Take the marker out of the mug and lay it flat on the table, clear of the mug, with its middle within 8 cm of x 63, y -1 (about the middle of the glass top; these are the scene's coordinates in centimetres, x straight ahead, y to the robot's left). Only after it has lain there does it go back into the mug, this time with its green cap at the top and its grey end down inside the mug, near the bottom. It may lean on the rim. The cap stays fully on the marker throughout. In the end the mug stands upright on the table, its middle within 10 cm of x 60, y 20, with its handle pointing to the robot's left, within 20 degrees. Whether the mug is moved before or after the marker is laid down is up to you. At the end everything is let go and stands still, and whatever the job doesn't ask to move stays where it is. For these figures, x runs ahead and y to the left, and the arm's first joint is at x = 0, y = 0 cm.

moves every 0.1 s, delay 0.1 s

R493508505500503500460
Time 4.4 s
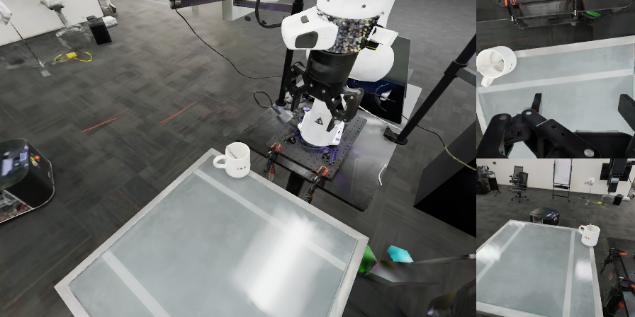C550 R540582343503600508571503429088e600502441

R487516509499507500460
R478526515498511501460
R472534519498514501460
R469538522498516502460
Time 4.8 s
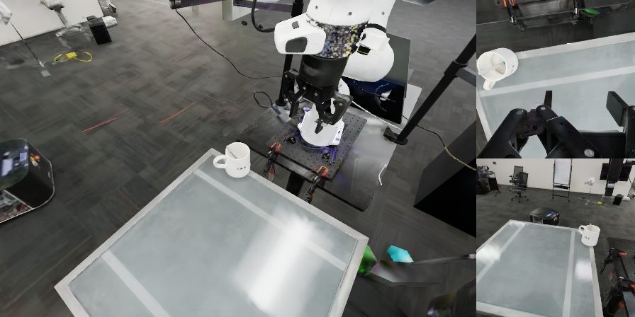C550 R537586345504600507567502425062e600502440

R476529518498513502469
R476529518498513502479
R475529519498513503488
R472533522498515503500
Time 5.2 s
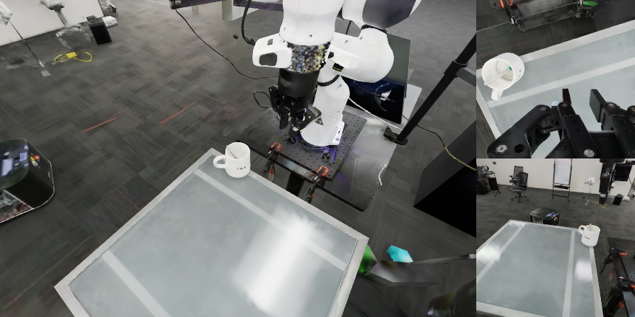C550 R530595350505600504556501417028e600502439

R477527518499512503500
R476529519499512502500
R475530519499513502500
R471534521499515503500
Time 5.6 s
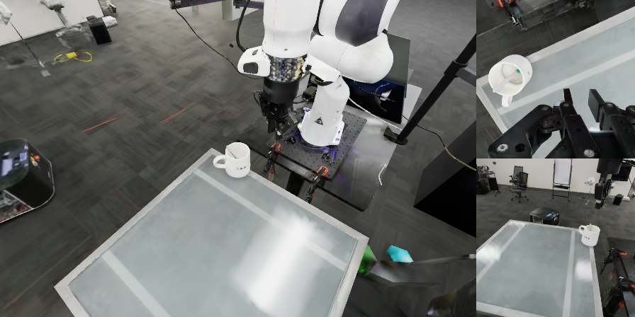C550 R523603355504600502546499411027e599501438

R476527518499512502500
R476529519499513502500
R475530519499514502500
R471533522499515503500
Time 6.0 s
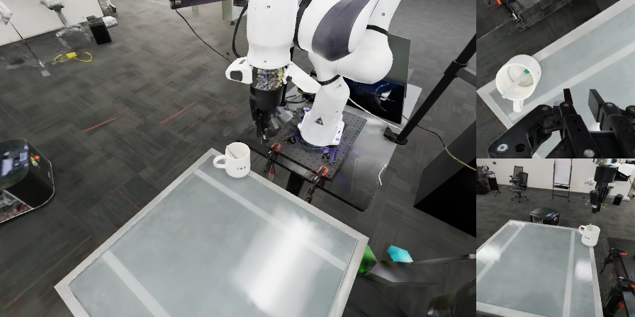C550 R516611359504600499534498406027e597500434

R477527519499512502500
R477528519500512502500
R478526517499512502500
R478526517499511502500
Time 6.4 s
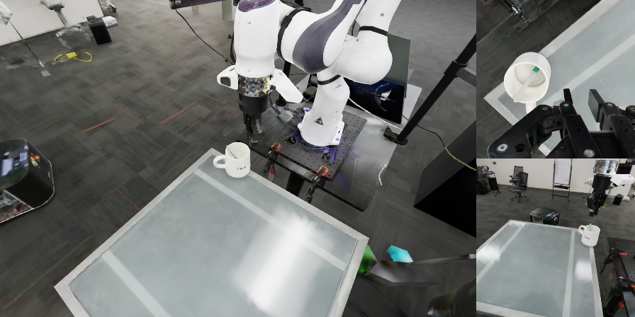C550 R510619364503600497522497403027e593499431

R480524516500510502500
R483521514500509501500
R489514510500506501500
R490511509500506501500
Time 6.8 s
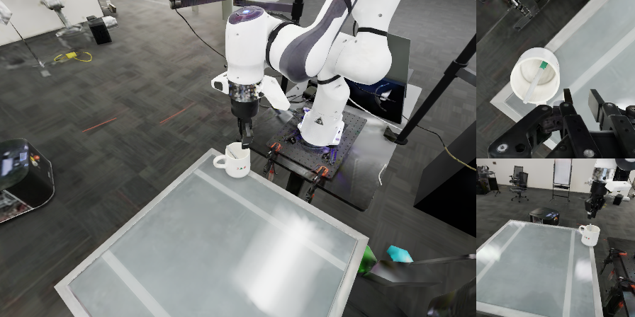C550 R504625368502600496514496401027e588498427

R491509508500505502500
R491508507500505502500
R492509508500505501500
R492509508500505501500
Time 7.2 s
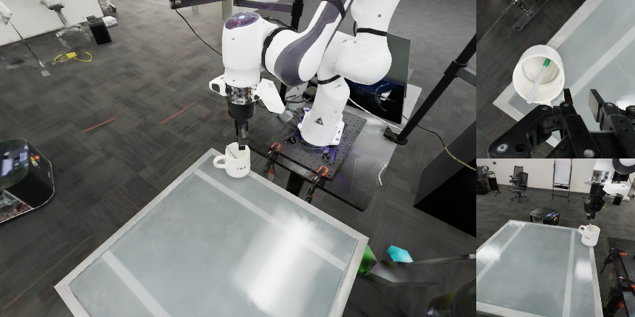C550 R502628369501600496510496401027e586498426

R492509508499505501500
R492508507499504501500
R495506506499503501500
R497504504
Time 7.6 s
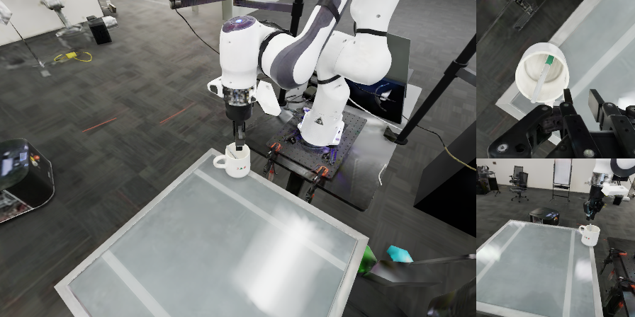C550 R500630370501600496507496400027e584498424

R498502503
R499501503
R499501503
R499501503
R500501503
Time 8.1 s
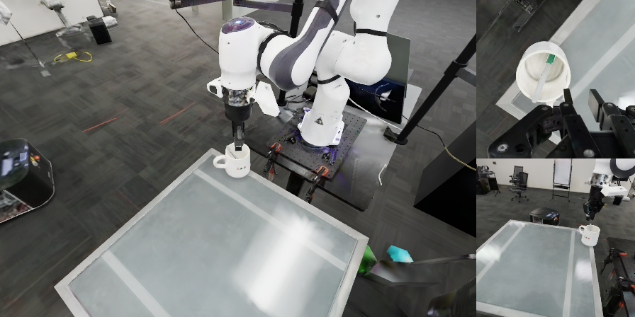C550 R500631371501600496506496400027e583498424

R501501502
hold
hold
hold
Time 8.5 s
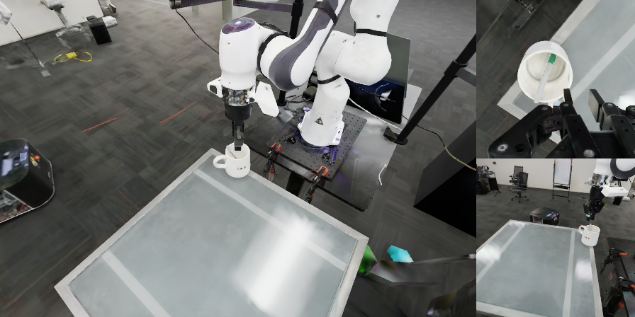C550 R500631372500600495505495400027e583498424

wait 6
R500510499500501500500
R501522498500502500500
R500537498501503500500
R500548497501503499500
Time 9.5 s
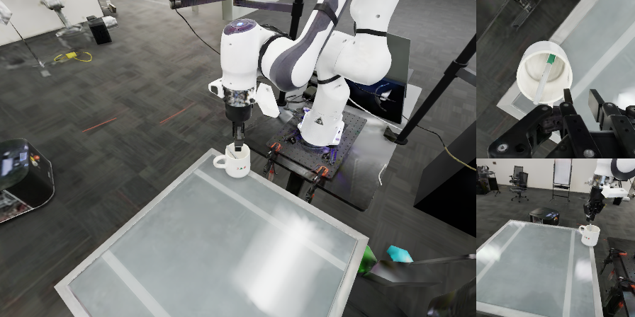C550 R500633372499600494504494400027e582498423

R499548497502502499500
R498548496
R498545495
R498534495
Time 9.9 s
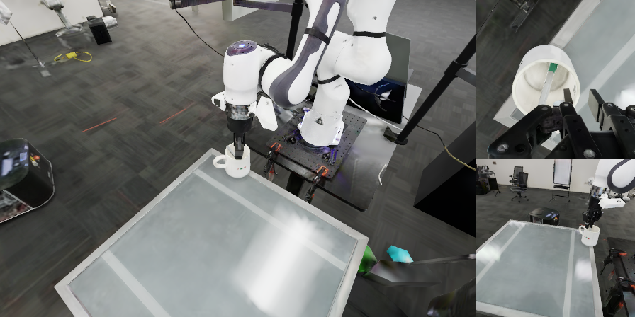C550 R500644372499600495500495400027e574499417

R498527495
R497521496
R497515495
R497510495500497499500
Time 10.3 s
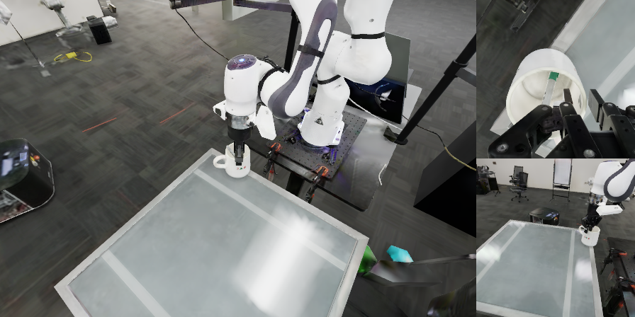C550 R501651372499600495499495400027e568500412

R497508495500497499500
R497506494500497499500
R497505494500497499500
R497505494501496499500
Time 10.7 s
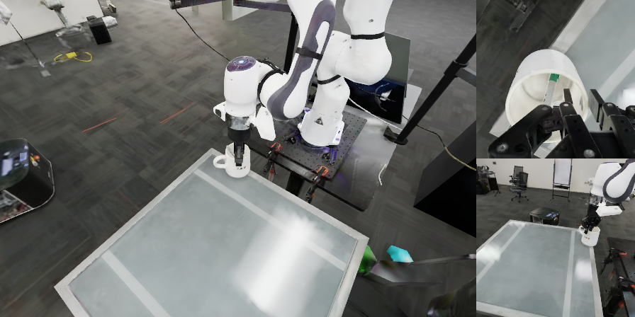C550 R501652372499600495498495400027e567501411

R497505495501497499474
R497505496501498500474
R498503498501499500477
R499502500500500500486
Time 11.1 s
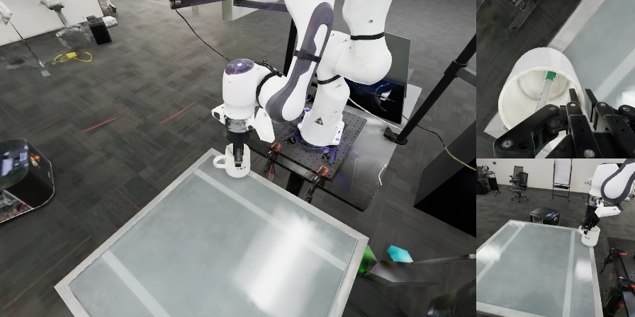C550 R500653371500600495501495400011e566501410

R500499501500500500493
R500500500500500500494
R500500500500500500494
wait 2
R500492500
R500484500
R500476500
R500468500
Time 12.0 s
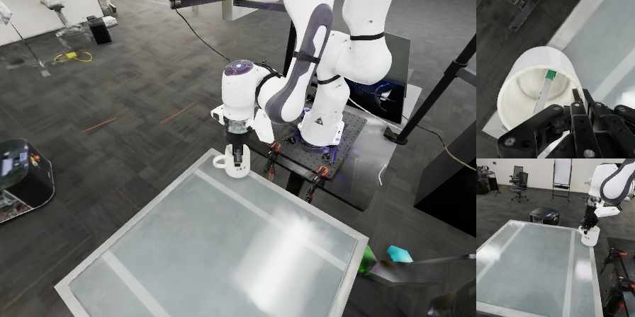C550 R499653370500600495501495400007e566501410

R501469501
R502473503
R503479504
R504483506
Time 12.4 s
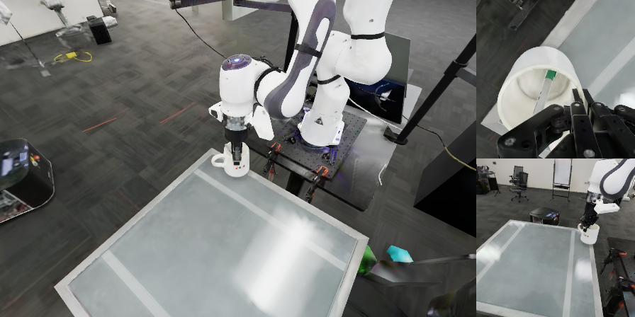C550 R499649369500600495503495400007e568501412

R504486506
R504486507
R503487506
R501488505
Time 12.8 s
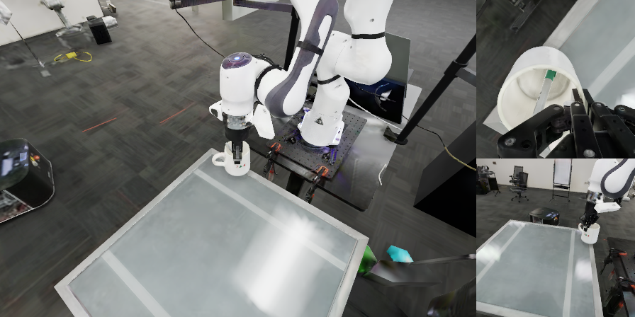C550 R499648369501600496502496400007e569500413

R501492504
R501496503
hold
R500502500
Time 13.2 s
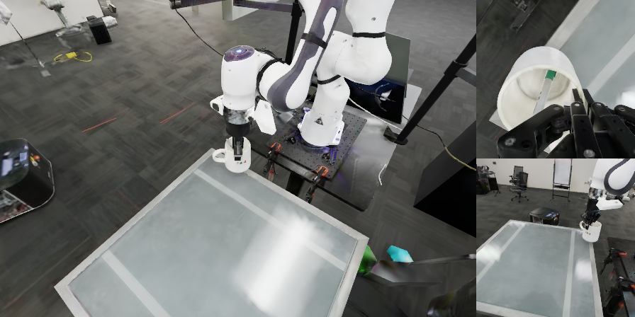C550 R500645371500600495501495400007e572499416

R498503499
R498502498
R497502498
R497502498
R497502498
R497502498
R497502498
R497502498
R497502498
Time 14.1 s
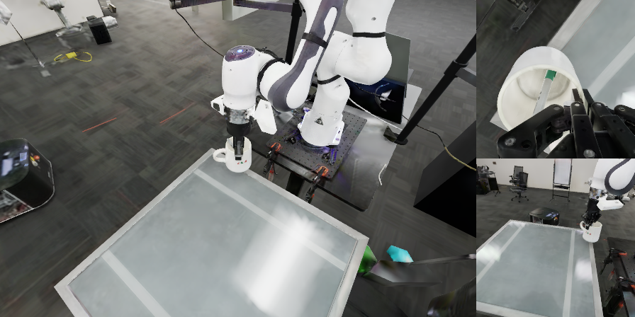C550 R500645371500600495501495400007e573499416

R498501498
hold
hold
hold
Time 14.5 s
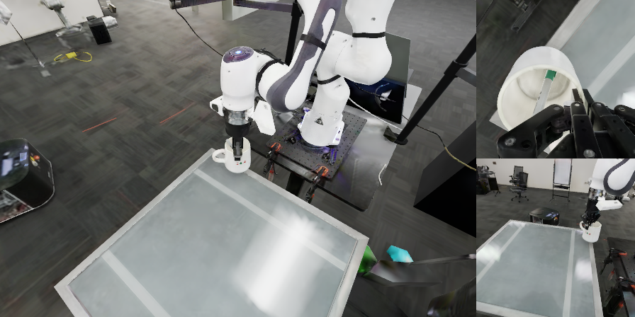C550 R499646371500600496501496400007e572499415

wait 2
R505500492500496500494
R508500485500491500494
R515500473500484500494
R520500464500478500494
R517500470500481500494
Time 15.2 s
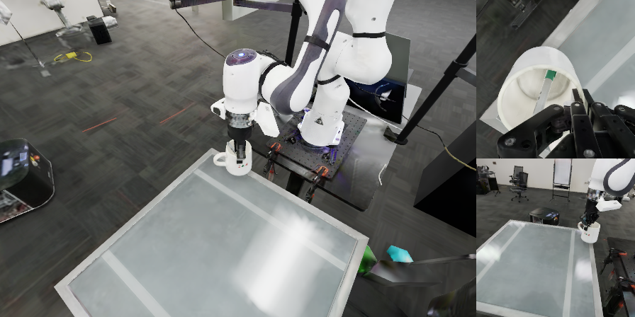C550 R502646366500600496510496401007e572500414

R518501468500479500494
R518501466500477499494
R514501474500482499494
R516502470500480499494
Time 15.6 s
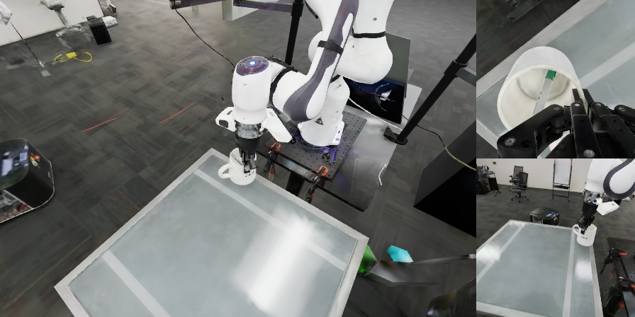C550 R507645356500600496530496405007e572500412

R519502467500478498494
R515502474500482498494
R518501470500480498494
R520501467500478498494
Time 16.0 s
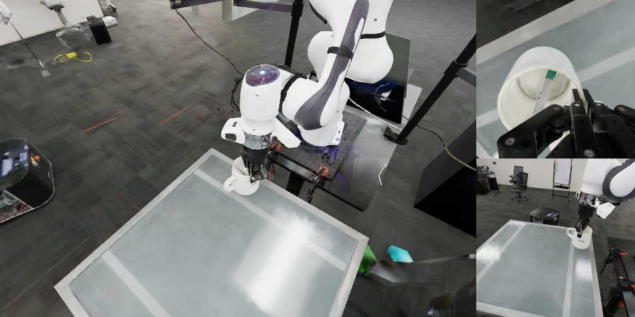C550 R512646347500600496548497412007e572500409

R523501463500474497494
R525501459500472497494
R526501459501471497494
R525501459501471497494
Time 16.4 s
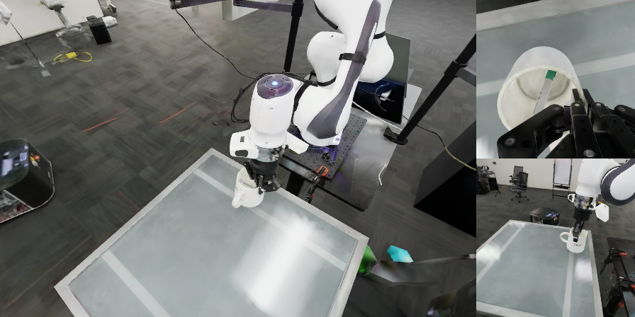C550 R518646336500600496569497427007e571501405

R524502460501471497494
R522502461501471497494
R521502461501471497494
R520502462501471497494
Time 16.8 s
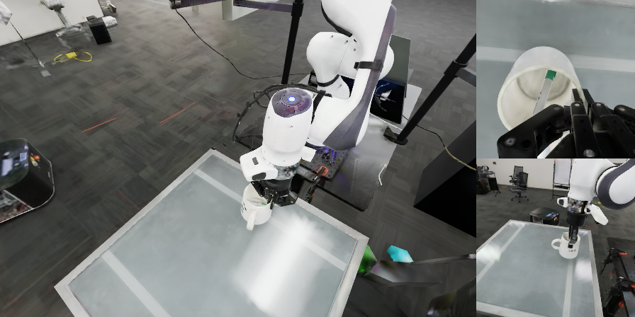C550 R525646324501600496587497450007e571502400

R520502462502470498494
R519502462502470498494
R518502462502470498494
R516502462502470498494
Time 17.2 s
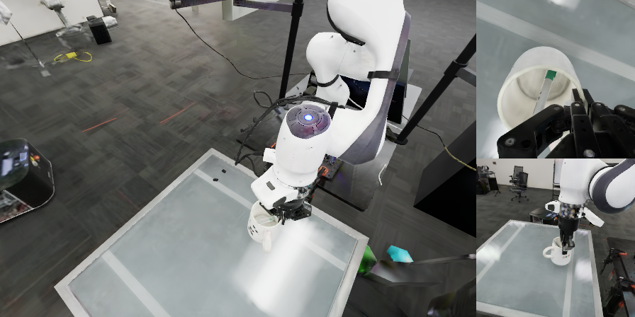C550 R531646313503600497597496477007e569505394

R514502463502470499494
R514502463502470499494
R513502463502470499494
R513502463502470499494
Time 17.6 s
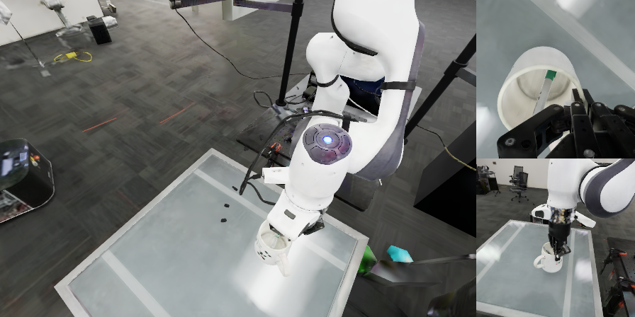C550 R536646301503600498600497506007e567507388

R512502462502469499494
R511503461502469499494
R510503462502470499494
R510504462502471499494
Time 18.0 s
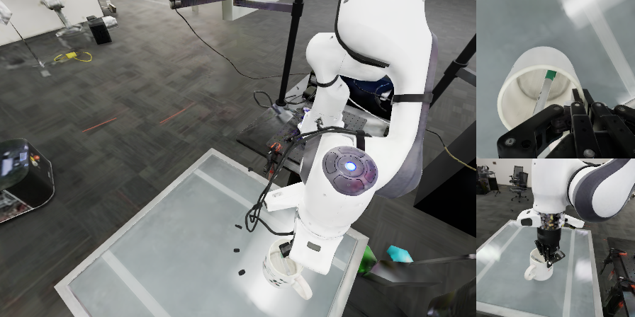C550 R540646290503600499594497535007e565511382

R508508468502475499494
R506512473502479499494
R503518483503486499494
R502522490503491498494
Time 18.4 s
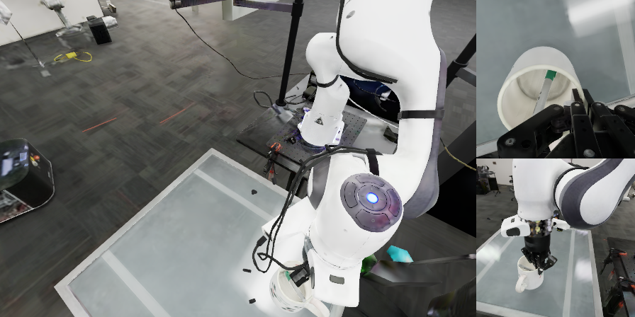C550 R542648281503600500583498555007e563516376

R501520496502494498494
R500516498502496499494
R500509499501497499494
R499503499
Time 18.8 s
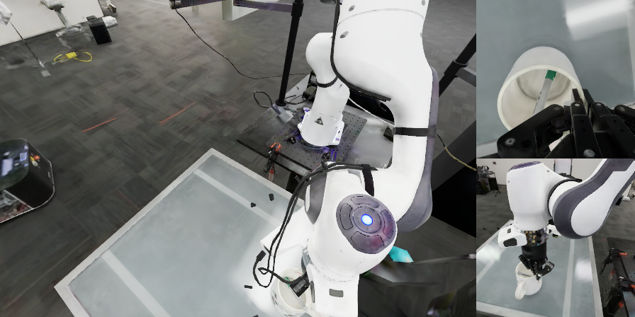C550 R543653279504600502581496559007e561519372

R500502500
R500502501
R500502501
R500502501
R500502501501499500519
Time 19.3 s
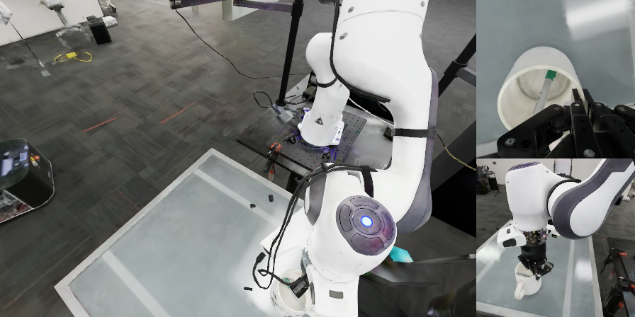C550 R542653279504600502580496560007e561519372

R500502501501499500519
R501502501501500500518
R501504503501500499509
R502504504
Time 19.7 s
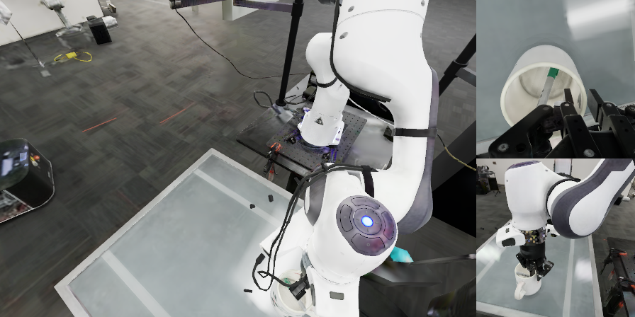C550 R542653278504600502580496560025e561520372

R502504503
R501502502
hold
hold
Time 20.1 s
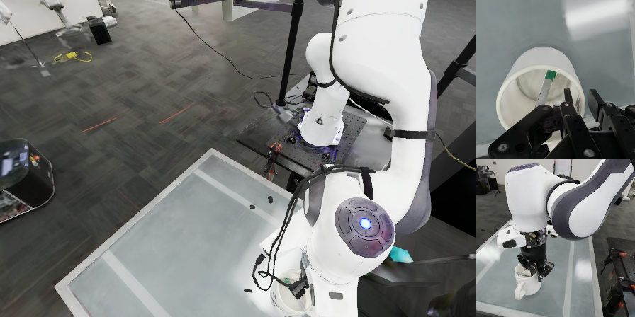C550 R542654279504600503580495560026e560520371

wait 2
R500488500
R500477500
R499464499498503500500
R498454499496506499500
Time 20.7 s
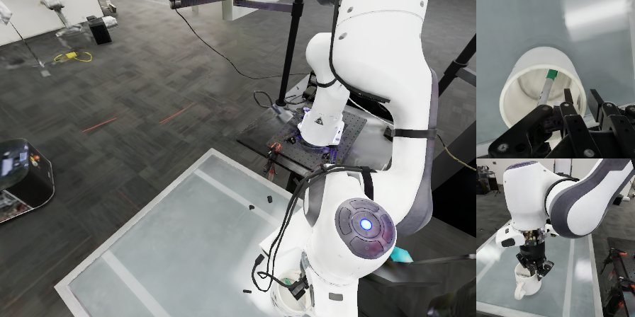C550 R542652278504600503580495560026e561519372

R496458499492513498500
R494467500489518497500
R492478501487522496500
R492486501485525496500
